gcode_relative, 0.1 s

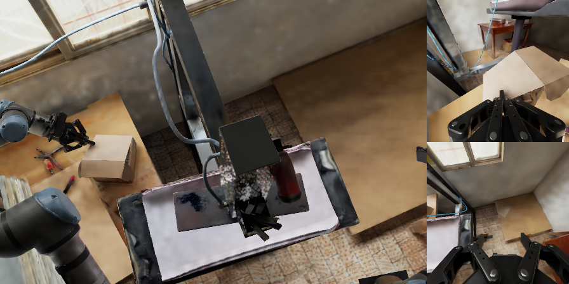R 376 -540 563, 47 -3 -88, -1 -100 2, 88. L 708 430 153, -30 -74 -60, -93 37 1, 0. Camera 145 83 1587, 32 -6 -95, -18 -98 0

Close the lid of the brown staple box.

T2 G91 G1 X-2.3 Y0.3 Z-3.6 A0.6 B-0.3 C-0.8 S0.1
